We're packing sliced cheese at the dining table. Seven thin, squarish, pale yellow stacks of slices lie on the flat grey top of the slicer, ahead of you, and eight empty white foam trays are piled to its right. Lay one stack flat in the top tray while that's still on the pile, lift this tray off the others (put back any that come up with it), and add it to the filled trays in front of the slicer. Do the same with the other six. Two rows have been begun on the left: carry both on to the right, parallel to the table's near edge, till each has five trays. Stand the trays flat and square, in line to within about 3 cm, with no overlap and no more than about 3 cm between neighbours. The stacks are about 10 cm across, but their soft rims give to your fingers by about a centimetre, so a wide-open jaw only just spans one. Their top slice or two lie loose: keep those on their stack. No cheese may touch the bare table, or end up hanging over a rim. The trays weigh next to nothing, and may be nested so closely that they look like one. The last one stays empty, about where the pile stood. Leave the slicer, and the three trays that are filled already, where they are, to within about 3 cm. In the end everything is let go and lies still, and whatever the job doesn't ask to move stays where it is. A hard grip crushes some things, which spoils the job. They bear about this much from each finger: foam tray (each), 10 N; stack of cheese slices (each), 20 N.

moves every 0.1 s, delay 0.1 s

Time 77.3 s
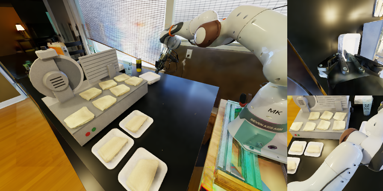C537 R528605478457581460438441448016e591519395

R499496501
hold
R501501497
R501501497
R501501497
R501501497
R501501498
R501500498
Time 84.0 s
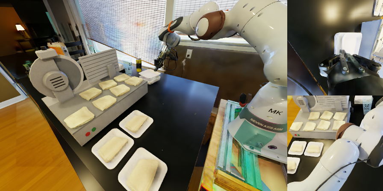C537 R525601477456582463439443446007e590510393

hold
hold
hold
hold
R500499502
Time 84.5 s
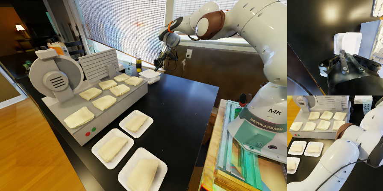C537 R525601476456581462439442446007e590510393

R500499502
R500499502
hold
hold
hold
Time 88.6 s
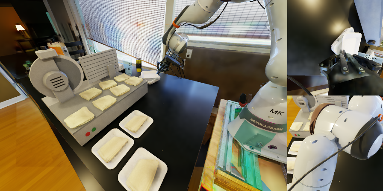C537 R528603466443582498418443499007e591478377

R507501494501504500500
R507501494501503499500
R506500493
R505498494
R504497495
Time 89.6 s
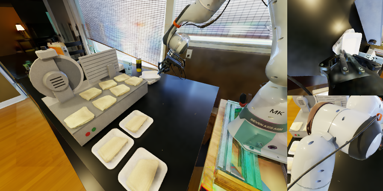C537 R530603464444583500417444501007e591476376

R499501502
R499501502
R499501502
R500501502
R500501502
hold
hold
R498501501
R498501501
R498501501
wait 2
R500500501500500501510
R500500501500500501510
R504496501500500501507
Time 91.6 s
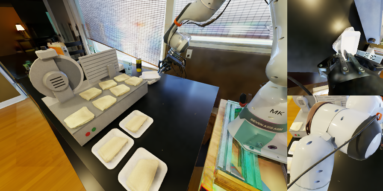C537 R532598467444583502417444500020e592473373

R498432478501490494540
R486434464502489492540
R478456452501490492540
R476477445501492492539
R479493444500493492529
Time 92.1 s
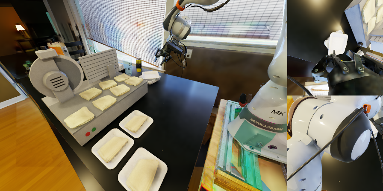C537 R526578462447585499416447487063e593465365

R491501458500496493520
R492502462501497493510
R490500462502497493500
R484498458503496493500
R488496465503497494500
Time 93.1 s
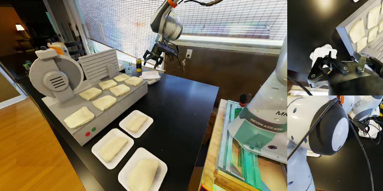C537 R507577436456589494415456472088e588459353

R487496465504497494500
R484496461504496494500
R488497468503498495500
R487497466503497495500
R487497466504497495500
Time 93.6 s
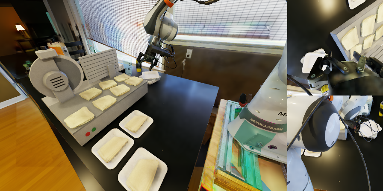C537 R497577424460591493415460465088e586458349

R484497463504496494500
R488496469504497495500
R487496468504497495500
R486496467504497495500
R483496464505496495500
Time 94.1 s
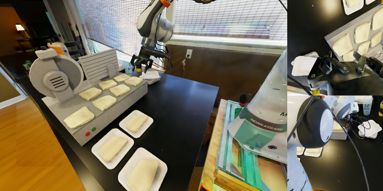C537 R488577413465593493416465458088e583458345

R488496471504498496500
R486496470504497496500
R485496469504497496500
R481496466505496495500
R485496473504497496500
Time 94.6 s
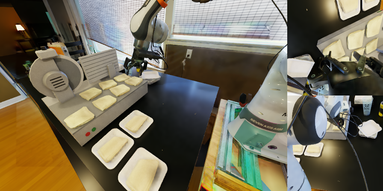C537 R480577401469595493418470452088e581457342

R482495472504497497500
R480495473504497497500
R476496470505496496500
R480497476504497496500
R478499474503497496500
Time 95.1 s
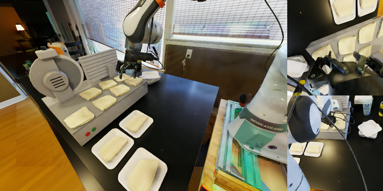C537 R471575388472596495420474445088e578458339

R477501473503496495500
R474502470503495494500
R479502477502497495500
R477501475502497495500
R476501475503496495500
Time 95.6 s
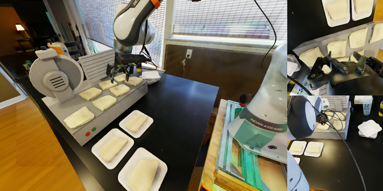C537 R462575378475597496423478440088e574459337

R473501470503496494500
R479501476503497495500
R477501475503497495500
R476501475503496495500
R473501472504496494500
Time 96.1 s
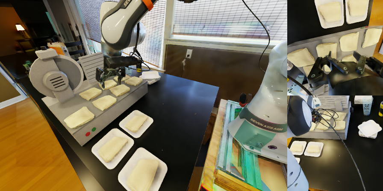C537 R454575367479598496427482434088e569462335

R478501478503497495500
R476501477503497495500
R475501476504497495500
R471501473504496494500
R477501478504497495500
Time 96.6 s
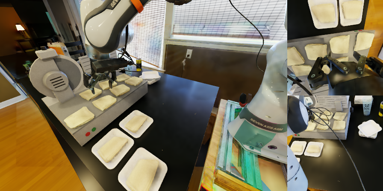C537 R445575356483599497431486429088e564465332

R475501477504497495500
R474501477504497495500
R470500473504496495500
R475500480504498496500
R474501480504498496500
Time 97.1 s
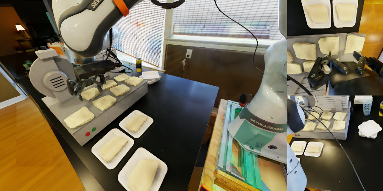C537 R435574343488599499436491423088e556472329

R476501482504498496500
R476501483504498496500
R478501485504498496500
R481501489504499497500
R484500493504500497500
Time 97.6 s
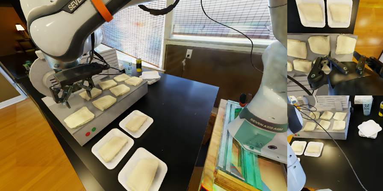C537 R427575334491600500441495420088e550478326

R487500496503501497500
R489499498503501498500
R490499499503501498500
R492500499503501498500
R493500499503501498500
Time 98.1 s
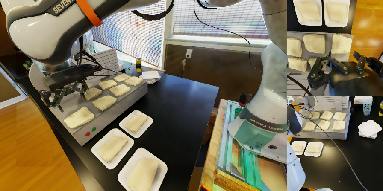C537 R424575331492600500442496418088e546483325

R493500499504501498500
R495499501503501498500
R496499503503502498500
R498499506503503499500
R499499507503503499500
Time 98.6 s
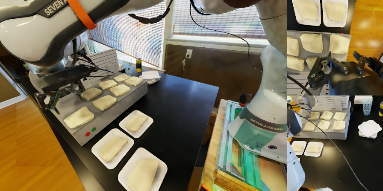C537 R422575329493600501443497418088e544486324

R500499507503503499500
R500499507503503499500
R500499505502502499500
R500500503
hold
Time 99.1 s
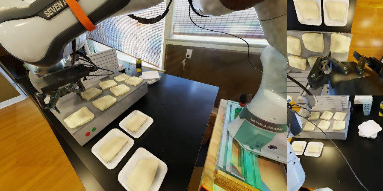C537 R422574330494600504442500419088e544487324

hold
hold
hold
hold
hold
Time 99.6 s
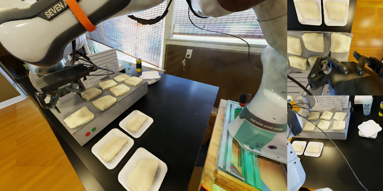C537 R422575330494600503441499419088e543487324

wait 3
R502511499500501500494
R503520499500502500494
R503521499
R503524499500502501507
R501523499500502502507
R501521499500502502505
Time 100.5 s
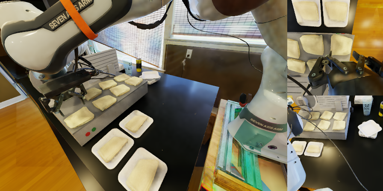C537 R423581330496600503440500420088e543489324

R501519499501502502500
R501516500501502502500
R500510500501502503500
R500509500501502503500
R500509501
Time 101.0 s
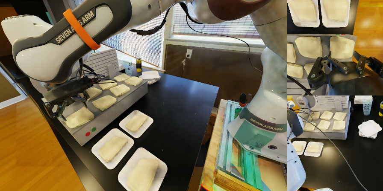C537 R423586330496600503439500421088e542490325

R501510501
R500512501
R500510501
R500507502
R500504502
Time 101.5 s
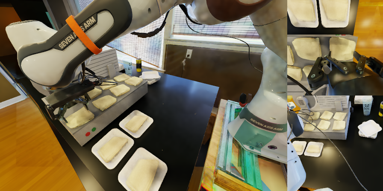C537 R423588329496600503439500421088e542491325

R500503502
R500502502
R500502502
R501502502
R502500501
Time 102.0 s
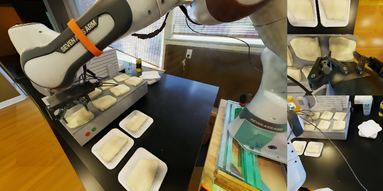C537 R423590330495600503438499421088e542491325

R503498500
R503496500
R503495500
R502496500
R501498500
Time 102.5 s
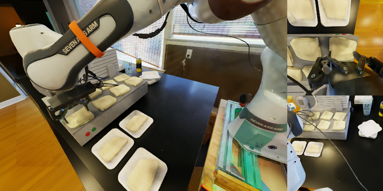C537 R423590330494600504438499422088e542490324

hold
hold
R500502500
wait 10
R499503500
R499506500
R498508500
R498510500
R498510500
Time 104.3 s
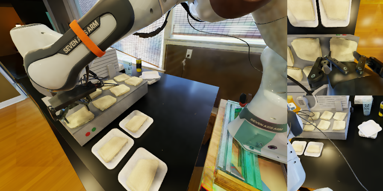C537 R424590330495600504438500422088e542489324

R497509500
R496507500
R495507500
R495508500
R495509500
R495511500
R495512500
R495514500
R500500500500500500500
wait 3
R500497500
R500495500
R499493500
R498491500
R497492499
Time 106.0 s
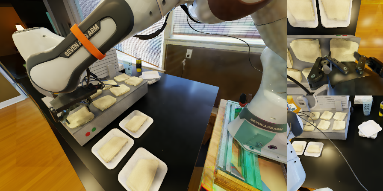C537 R424591330495600504438500422088e542490324

R497493499
R498495499
R499496499
R500497499
R500497499
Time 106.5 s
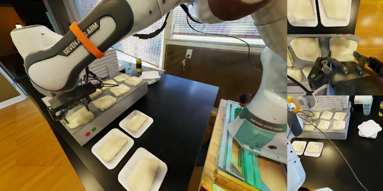C537 R423590330494600504438499422088e542490324

R500497499
R500498499
R499499499
hold
hold
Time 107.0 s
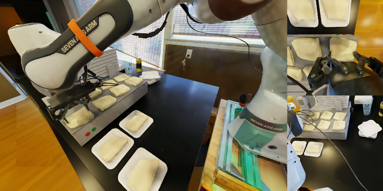C537 R423589330495600504438500422088e542490324

R499502500
R499502500
hold
hold
hold
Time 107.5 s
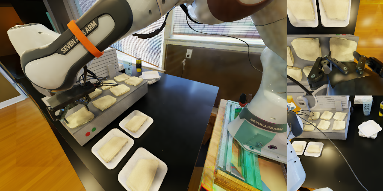C537 R423590330495600504438500422088e542490324

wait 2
R499501499499500501500
R499503499
R499504499
R499505499
R498506499
R498506499
R497506499
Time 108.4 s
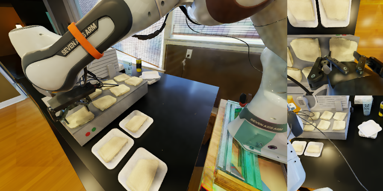C537 R424591330496600504438500422088e541491324

R497506499
R496504499
R496503499499500503500
R496501499499500503500
R496501499499500503500
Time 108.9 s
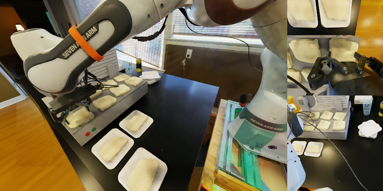C537 R424592330496600504438500422088e541492324

R497501500
R497501500
hold
hold
R502502500
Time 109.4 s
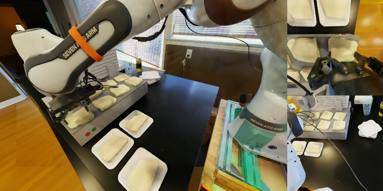C537 R422592330494600503438499422088e541492324

R502501499
R503500500
R502498500
R502498500
R502498500
R502498500
R502498500
R502498500
R502498499
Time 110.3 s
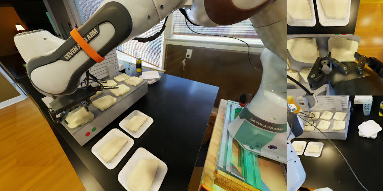C537 R422593330494600503438498422088e541491324

R501498499
R501498499
hold
hold
hold
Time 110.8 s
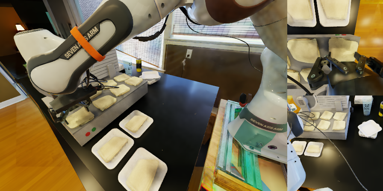C537 R423592329494600503438498422088e542491324

hold
hold
R499501500500500500495
R499500500500500500495
hold
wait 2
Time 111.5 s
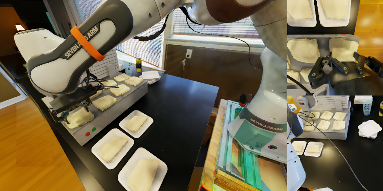C537 R423592329494600503438498422083e542491324

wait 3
R499501500501500500505
R499500500501500500505
hold
R499501500
R499501500501500500494
R499500500501500500494
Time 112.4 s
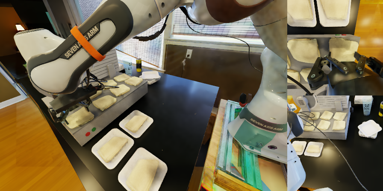C537 R423592329494600503438498422087e542491324

hold
hold
hold
hold
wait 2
R499501503
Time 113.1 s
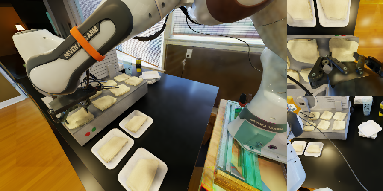C537 R423592329494600503438498421083e542491324

R500501503
R500501503
R500501503
R500501503
R500501503
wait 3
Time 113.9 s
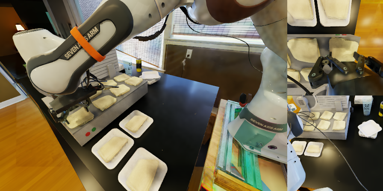C537 R423592330494600504438499422083e542491324

hold
R500498499
R500494499
R500482500
R500470500
R513459512
R527452525
R536456532
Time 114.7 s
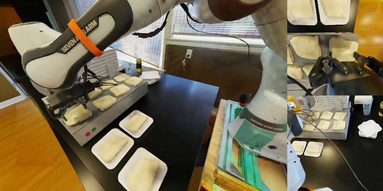C537 R422585333492600505437499422083e543488325

R542465532498498498500
R543475526498497497500
R539482517497497497500
R533487508497496498500
R527489503497496499500
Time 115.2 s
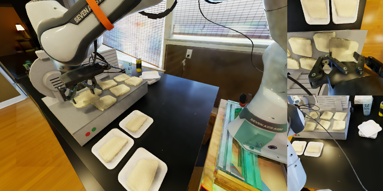C537 R431577346494600506436501424083e550479328

R523490500497496500500
R520490499497497500500
R518490500496497501500
R516490500496497501500
R515490501496496501500
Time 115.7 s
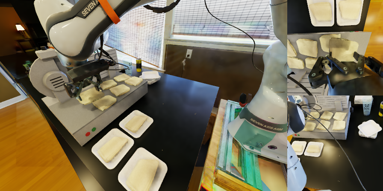C537 R435575349495600506436502423083e553475329

R515490500496496501500
R513491497496497501500
R511492494496497501500
R509493492496497502500
R508494491496497502500
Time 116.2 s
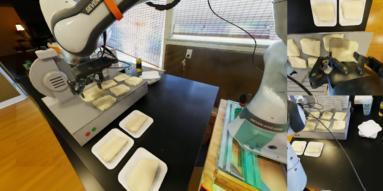C537 R437574351495600506436502423083e554474330

R508494491496497501500
R508494492496497501500
R507495493497497501500
R506496496
R504499497
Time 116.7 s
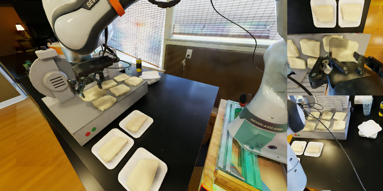C537 R439573349494600504438499422083e556472330

R502500498
R499502498
R498502499
R497501500
R497501501
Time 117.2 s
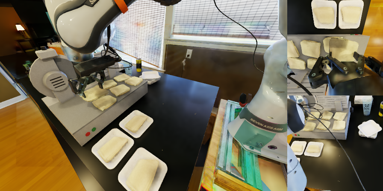C537 R440573348494600503438498421083e557471330

R497501501
R497501501
R497501501
R497501501
R497501501
R497501501
R497501500
R497501500
R497501500
R497501501
R498500501
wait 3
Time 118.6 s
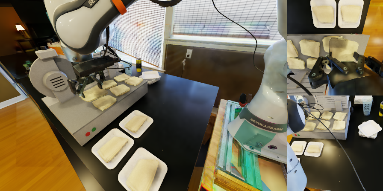C537 R439573348493600503438498421083e556471330

hold
R502500500
R504502509500502499500e500500501
R511508536499507498500e499502507
R524516575499514496500e498506515
R540524616497522495500e497510524
R535520595497518496500e497509520
R548521613497521496500e497511525
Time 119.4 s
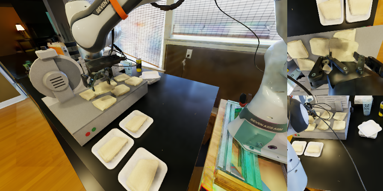C537 R445577370496600503427499431083e556473334

R563518628497526496500e498513528
R550511596498520497500e498510520
R567508615498523498500e500512525
R581503624499526500500e502513527
R563500592499520500500e501510520
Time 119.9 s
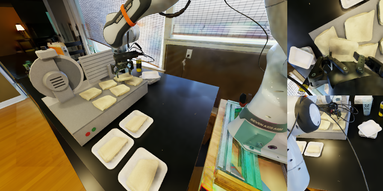C537 R471583420500600502408501460083e557477345

R577495601501521500500e503511523
R582489597502522501500e504510523
R588483597503523502500e504510522
R582481585503520502500e505509520
R559484559502513502500e503507515
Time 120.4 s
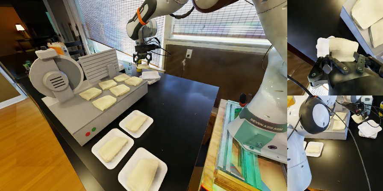C537 R505579459499600505401500489083e559479353

R529491529501507501500e500506507
R506497509
R496500499
R496500497
R499499498
